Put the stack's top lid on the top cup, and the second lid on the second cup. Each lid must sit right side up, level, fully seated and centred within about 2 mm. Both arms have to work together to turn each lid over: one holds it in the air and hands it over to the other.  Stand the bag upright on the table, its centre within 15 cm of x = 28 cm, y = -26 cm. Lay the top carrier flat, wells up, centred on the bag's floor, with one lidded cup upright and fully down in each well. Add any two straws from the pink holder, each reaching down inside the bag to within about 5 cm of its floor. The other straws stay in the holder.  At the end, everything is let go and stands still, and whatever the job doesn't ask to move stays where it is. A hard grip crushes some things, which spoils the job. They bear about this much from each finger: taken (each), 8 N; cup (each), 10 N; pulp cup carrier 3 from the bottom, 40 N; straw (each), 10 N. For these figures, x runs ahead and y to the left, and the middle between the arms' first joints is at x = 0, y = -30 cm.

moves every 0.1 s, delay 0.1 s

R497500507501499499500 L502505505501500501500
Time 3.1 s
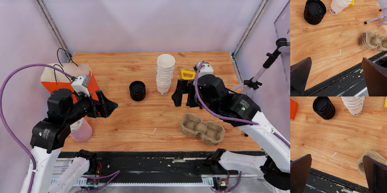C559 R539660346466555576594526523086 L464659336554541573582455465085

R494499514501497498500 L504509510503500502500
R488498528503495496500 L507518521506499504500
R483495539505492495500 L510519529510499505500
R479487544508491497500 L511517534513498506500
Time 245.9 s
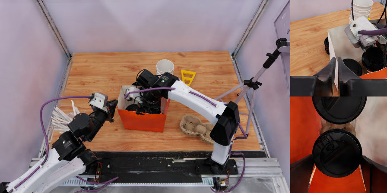C559 R506699348464593507509496600077 L469669345545505589589497455003

R519500497495503488500 L499509499498501504500
R518499498496502488500 L499509499498500504500
R517499498496501489500 L499509499498500504500
R512498500497501491500 L499509499498500504500
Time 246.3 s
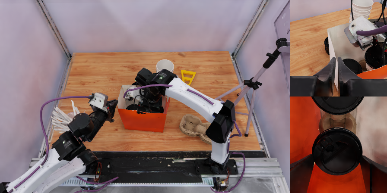C559 R510698348474596505510498599077 L469669345545505589589497455003

R508498502498500493500 L498509500498500504500
R505498502499500496500 L498509500498500504500
R504499502 L499509500498500504500
R503499501 L499509499498501504500
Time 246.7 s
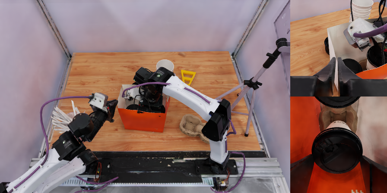C559 R511697348479598503511499599077 L469669345545505589589497455003

R502499502 L499509499498501504500
R502499502 L499509499498501504500
R502499502 L500509499498501504500
R502499502 L500509499498501504500
R502499502 L499509499498501504500
R502499502 L499509499498501504500
R502499502 L499509499498501504500
R502500502 L499509499498501504500
L499509499498501504500
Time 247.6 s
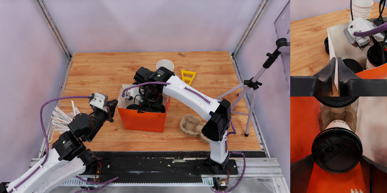C559 R511697348478598503511499599077 L469669345545505589589497455003

L500509499498501504500
L500509499498501504500
L499509499498501504500
R498501501500500501500 L499509499498501504500
R495500501500500503500 L499509499498501504500
R494501502501500504500 L499509499498501504500
R494501501501500505500 L499509499498501504500
R495501499500500504500 L499509499498501504500
R495502499500500504500 L499509499498501504500
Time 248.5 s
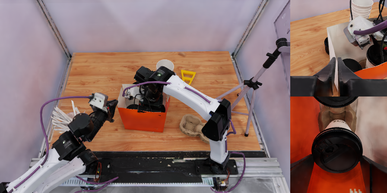C559 R511697349478597503511499599077 L469669345545505589589497455003

R495500498500500504500 L499509499498501504500
R495500498500500504500 L499509499498501504500
R495500498501500504500 L499509499498501504500
R495500498501500503500 L499509499498500504500
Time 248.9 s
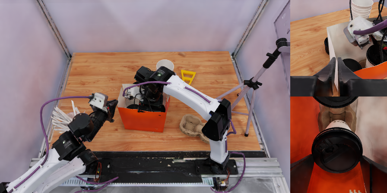C559 R511697348477597503511500599077 L469669345545505589589497455003

R495500499501500503500 L499509499498501504500
R495500499 L499509499498501504500
R496500499 L499509499498500504500
R496500499 L499509499498501504500
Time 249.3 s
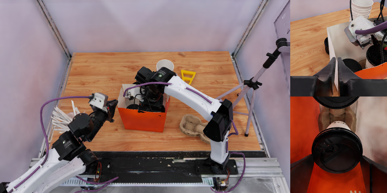C559 R511697348476597503511499599077 L469669345545505589589497455003

R497500499 L499509499498500504500
R498499499 L499509499498500504500
R499500500 L499509499498500504500
L498509500498500504500
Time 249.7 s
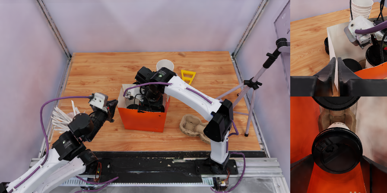C559 R510698348475597504511499599077 L469669345545505589589497455003

L498509500498500504500
R499496500 L499509500498500504500
R499493501500500502500 L499509499498501504500
R497492502501500507500 L499509499498501504500
R495490503502500512500 L499509499498501504500
R498491500502500512500 L499509499498501504500
R501491500501500510500 L499509499498501504500
R503492499501500508500 L499509499498501504500
R501494499500499506500 L500509499498501504500
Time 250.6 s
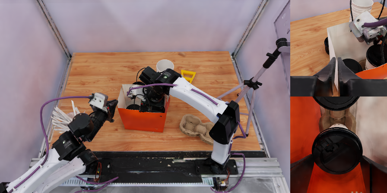C559 R511697348468594505512499599077 L469669345545505589589497455003

R500494499500499505500 L499509499498501504500
R499493500500499504500 L499509499498500504500
R499494500501499503500 L499509499498501504500
R499494500501499503500 L499509499498500504500
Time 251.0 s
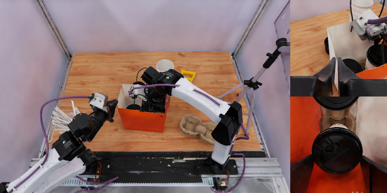C559 R511697348465594505512499599077 L469669345545505589589497455003

R499493500 L499509499498500504500
R499494500 L499509499498501504500
R500495500 L499509500498500504500
R500497500 L499509500498500504500
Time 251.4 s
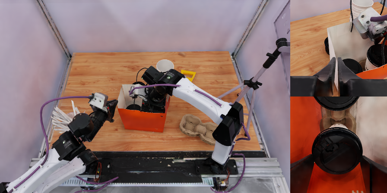C559 R511696348464593505512499599077 L469669345545505589589497455003

L500509499498501504500
L499509499498501504500
L500509499498501504500
L500509499498501504500
L500509499498501504500
R497500501500500502500 L500509499498501504500
R495499502501500505500 L500509499498501504500
R495502502501500505500 L500509499498501504500
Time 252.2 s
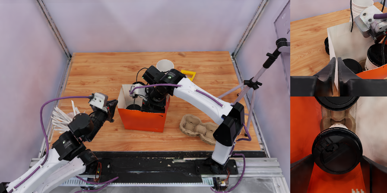C559 R511695348462592505511499599077 L469669345545505589589497455003

R497504501501500504500 L500509499498501504500
R498506501 L500509499498501504500
R499508501 L500509499498501504500
R500507501 L500509499498501504500
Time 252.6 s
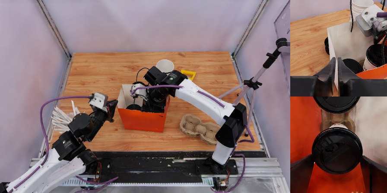C559 R511697348459591506511499599077 L469669345545505589589497455003

R500506500 L500509499498501504500
R500505500499500500500 L500509499498501504500
R500505499 L500509499498501504500
R500504500 L500509499498501504500
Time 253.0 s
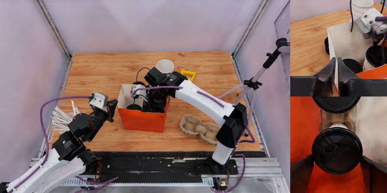C559 R511698348459591506511499599077 L469669345545505589589497455003

R500504499 L500509499498501504500
R500503500 L500509499498501504500
R500503500 L500509499498501504500
R500503500 L500509499498501504500
R500503499 L500509499498501504500
R500503500 L500509499498501504500
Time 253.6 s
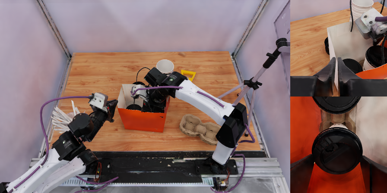C559 R511698348459591506511499599077 L469669345545505589589497455003

R500502500 L500509499498501504500
L500509499498501504500
L500509499498501504500
L500509499498501504500
L500509499498501504500
L500509499498501504500
R499503501 L500509499498501504500
R499505501501500500500 L500509499498501504500
R499507502 L500509499498501504500
R499509502 L500509499498501504500
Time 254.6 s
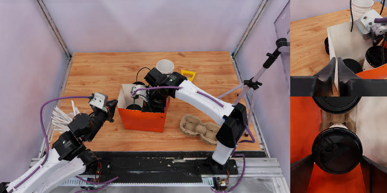C559 R511700348459591505511500599077 L469669345545505589589497455003

R498509502 L500509499498501504500
R498511502 L500509499498501504500
R499512502 L500509499498501504500
R499511502 L500509499498501504500
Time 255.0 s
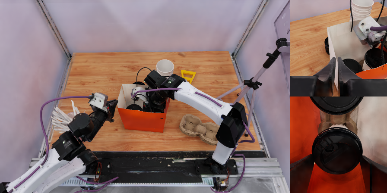C559 R511703348459591505511500599077 L469669345545505589589497455003

R499507502 L500509499498501504500
R499505502 L500509499498501504500
R499504502 L500509499498501504500
R500502501 L500509499498501504500
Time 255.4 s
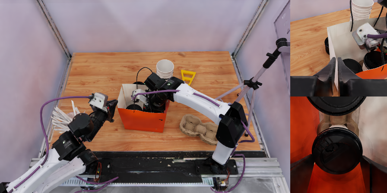C559 R511707348459591505511500599077 L469669345545505589589497455003

R501504500 L500509499498501504500
R501506500500500500500 L500509499498501504500
R501506500 L500509499498501504500
R501506500 L500509499498501504500
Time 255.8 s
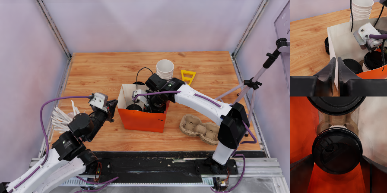C559 R511707348458591506511499599077 L469669345545505589589497455003

R501506500 L500509499498501504500
R501506500 L500509499498501504500
R501506500 L500509499498501504500
R501506500 L500509499498501504500
R501506500 L500508499498501504500
R501505500 L500509499498501504500
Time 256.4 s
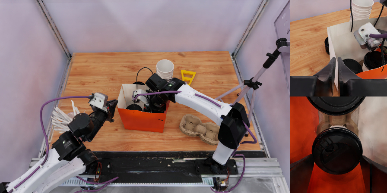C559 R511707348458590506511499599077 L469669345545505589589497455003

R501505500 L500509499498501504500
R500505500 L500509499498501504500
R501505500 L500509499498501504500
R501505500 L500509499498501504500
R500505500 L500509499498501504500
R500505500500500499505 L500509499498501504500
R501505500500500499505 L500509499498501504500
R501505500 L500509499498501504500
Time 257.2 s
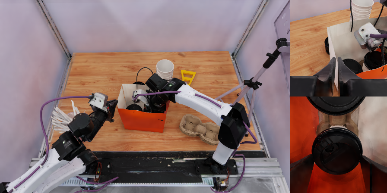C559 R511707348458590506512499599079 L469669345545505589589497455003

R501504500 L500509499498501504500
R501504500 L500509499498501504500
R501504499 L500509499498501504500
R501498499 L500509499498501504500
R501492500 L500509499498501504500
R501486500 L500509499498501504500
R500480500 L500509499498501504500
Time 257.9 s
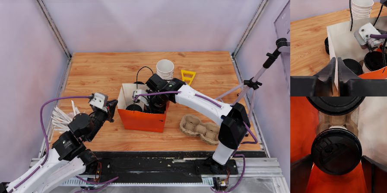C559 R511707348458590506511499599081 L469669345545505589589497455003

R500481500 L500509499498501504500
R500482500 L500509499498501504500
R501486499 L500509499498501504500
R501488499 L500509499498501504500
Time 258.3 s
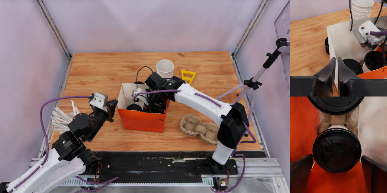C559 R511705348458591505511500599081 L469669345545505589589497455003

R501488500 L500509499498501504500
R501488500 L500509499498501504500
R500489500 L500509499498501504500
R500493500 L500509499498501504500
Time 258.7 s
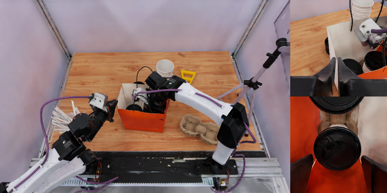C559 R511703348458591505511500599081 L469669345545505589589497455003

R501497500 L500509499498501504500
L500509499498501504500
L500509499498501504500
L500509499498501504500
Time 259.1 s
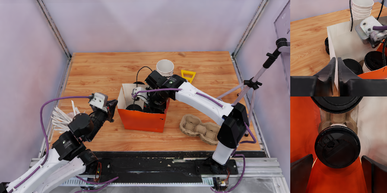C559 R511702348458591505511500599081 L469669345545505589589497455003

L500509499498501504500
R500500501500500499460 L500509499498501504500
R500499501500500499460 L500509499498501504500
R500500501500500500467 L500509499498501504500
R500502500500500500494 L500509499498501504500
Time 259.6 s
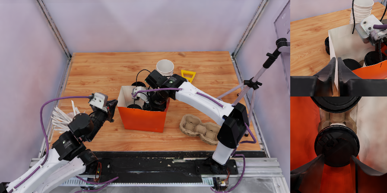C559 R511701348459591506512499599041 L469669345545505589589497455003

R500504499 L500509499498501504500
R499503499 L500509499498501504500
R500503499 L500509499498501504500
R500503500 L500509499498501504500
R499497499500500501500 L500509499498501504500
R498491499500499503500 L500509499498501504500
R497478499500499507500 L500509499498501504500
R496466498501498511500 L500509499498501504500
R494451497502498515500 L500509499498501504500
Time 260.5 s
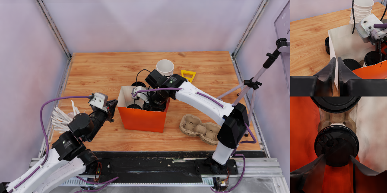C559 R511701348458591506511499599037 L469669345545505589589497455003

R494440497502498518500 L500509499498501504500
R494430495502498520500 L500508499498501504500
R495426494502498520500 L500509499498501504500
R496424493501498518500 L500509499498501504500
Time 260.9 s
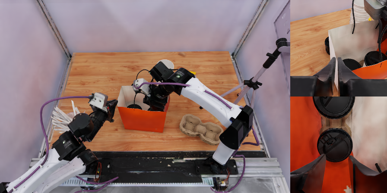C559 R509685350445583508512498599037 L469669345545505589589497455003

R497424491500498516500 L500509499498501504500
R497426491500498515500 L500509499498501504500
R497435492498498512500 L500509499498501504500
R498458492495498507500 L500509499498501504500
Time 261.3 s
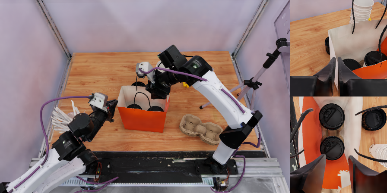C559 R507660351431571514511492599037 L469669345545505589589497455003

R499474492494498504500 L500509499498501504500
R502490489492498502500 L500509499498501504500
R503495489493499501500 L500509499498501504500
R502496490495499502500 L500508499498501504500
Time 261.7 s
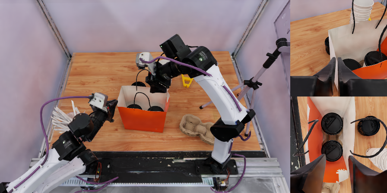C559 R507655351430570511510495599037 L469669345545505589589497455003

R501495492496499502500 L500509499498501504500
R499494494497499503500 L500509499498501504500
R499494494497499503500 L500509499498501504500
R499494496498500503500 L500509499498501504500
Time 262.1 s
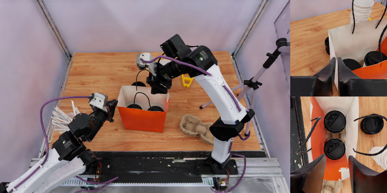C559 R507655350430571509510497599037 L469669345545505589589497455003

R499496497 L500509499498501504500
R499498499 L500509499498501504500
R500498499 L500509499498501504500
L500509499498501504500
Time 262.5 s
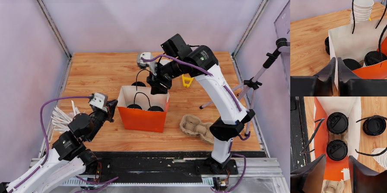C559 R507654349429570508510499599037 L469669345545505589589497455003

L500509499498501504500
L500509499498501504500
L500509499498501504500
L500509499498501504500
L500509499498501504500
L500509499498501504500
L500509499498501504500
L500509499498501504500
R500498501 L500509499498501504500
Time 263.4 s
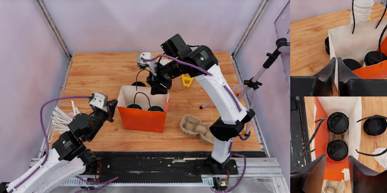C559 R507654349429570508510499599037 L469669345545505589589497455003

R500498501 L500509499498501504500
L500509499498501504500
L500509499498501504500
L500509499498501504500
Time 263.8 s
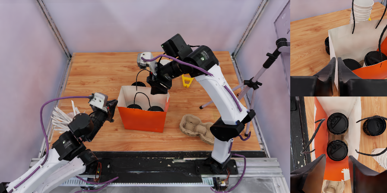C559 R507654349428569508510499599037 L469669345545505589589497455003

L500509499498501504500
R504499502500502500500 L498501499498501504500
R508499504500505499500 L496493499498501504500
R515499508500510499500 L488481502496499506500
R522500511500514498500 L483469505495497507500
R522500512500515498500 L483463506497498506500
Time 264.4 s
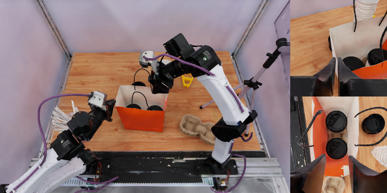C559 R510654350429570512516499599037 L465669346539515591592501460003

R526499515500518498500 L479460508497496505500
R528500516500520498500 L474453510499494503500
R524503514499517498500 L481440509506496497500
R526503514500519498500 L481431510508495495540
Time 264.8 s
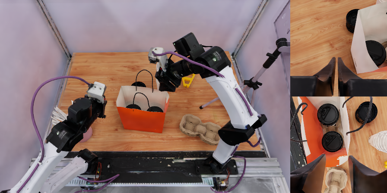C559 R517653353432570522530499595037 L455672348525538589595509470003

R527502514500521498500 L479433510508495496540
R523503513500518498500 L484433510510497495540
R526501514500520499500 L479435511509495495540
R528502514500521499500 L478439509508495496539
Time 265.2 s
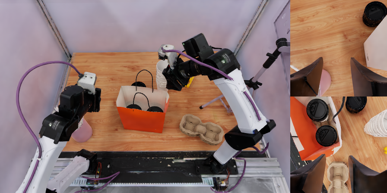C559 R526653356438571534547499588037 L444668349511552585598511481061

R524504512500518499500 L484438510511497495524
R527503511501519499500 L481439509511495496505
R529503511501521499500 L479442507509494496500
R523503511500518499500 L484441509512496496500
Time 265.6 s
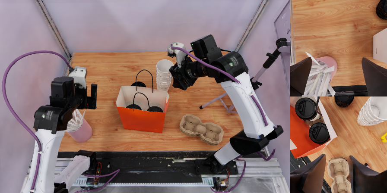C559 R534653357445571543561499579037 L435665347500563577599509492085

R527503511501520500500 L478442508511494496500
R528504511501521500500 L478447505509494496500
R524506509500518499500 L484447507512496497500
R525502509501519500500 L484448506514496497500
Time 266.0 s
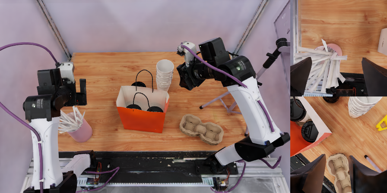C559 R541654358452571551573500569037 L426661345492572569600507505085

R523503509502518500500 L488454506513497497500
R524506509501518500500 L485451506514496497500
R523505508501517500500 L488452511517498499500
R520503509502515500500 L494457514518501501500
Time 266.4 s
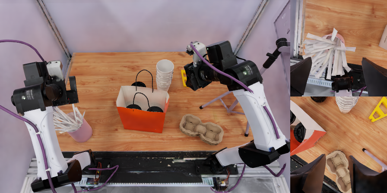C559 R548655359460570560583500555037 L419658341489580559599502517085

R517504508501514500500 L498459517520503502500
R515504508501512499500 L498457520522503503500
R513503508501511499500 L496457522523503504500
R510503508501509499500 L496457523524503505500
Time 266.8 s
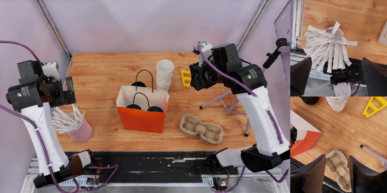C559 R552655359465569563588501548037 L419658339490583555598500518085

R510504507501509499500 L497457524524504505500
R511504507500509499500 L498457526525504506500
R511504507500508499500 L498457527525504506500
R509503507500507499500 L497457527525504506500
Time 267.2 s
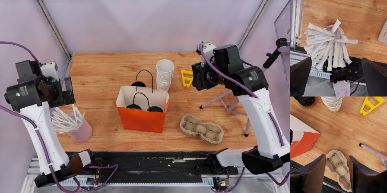C559 R555655359469568566591501542037 L418658338491584554598499519085

R506503507500505498500 L497457527525504506500
R503503506500504498500 L497460526524504506500
R503503507500503498500 L495467525521503506500
R503503507500503498500 L494474522517501505500
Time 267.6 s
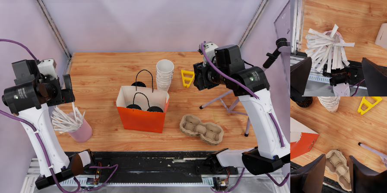C559 R556655359470568567592501540037 L419654339491578561599498516085

R502503506500503498500 L493480520514500505500
R502503506 L493485518510500504500
R501503505 L494489515508500503500
R500503504 L495492511505500502500
